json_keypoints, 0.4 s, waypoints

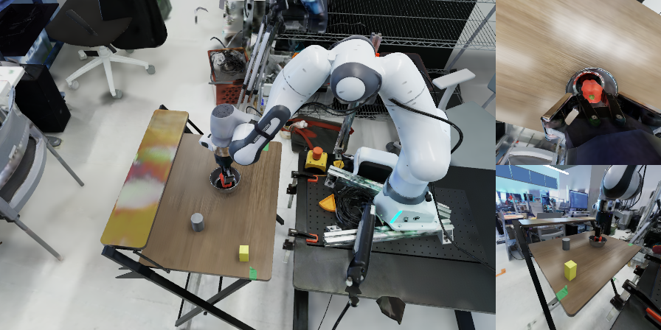R 619 -47 45, 0 0 -100, -43 90 0, 41. Camera 403 809 1174, 10 -63 -77, -99 -16 1
{"arm": {"points": [618.9, -47.0, 165.3, 632.7, -74.4, 45.3, 606.3, -18.9, 45.3]}}

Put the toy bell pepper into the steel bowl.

{"arm": {"points": [619.0, -45.9, 165.5, 624.3, -55.5, 45.6, 615.0, -36.1, 45.5]}}
